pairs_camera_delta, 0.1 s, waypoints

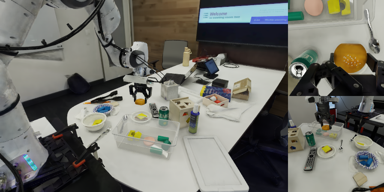R -22 34 966, -1 94 35, -92 -14 36, 68. Camera 631, -2 -90 -44

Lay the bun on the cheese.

position x=+0 y=+19 z=+75 rotation rx=+0.7 ry=+1.9 rz=+1.6 grip=-40
